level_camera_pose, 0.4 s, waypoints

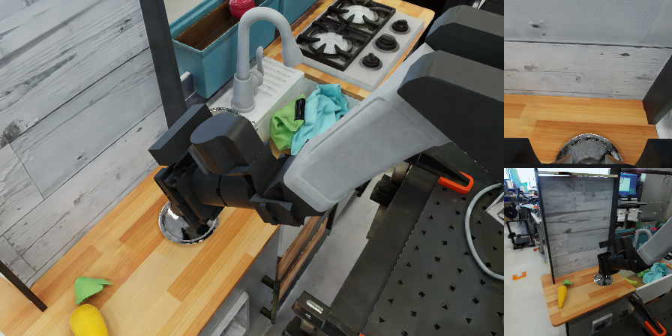R -104 554 376, -72 53 44, 52 0 85, 38. Camera 603, 0 78 62, 100 0 0
R474639344428553544552500585038

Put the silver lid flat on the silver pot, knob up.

R475645344430556544552499585038
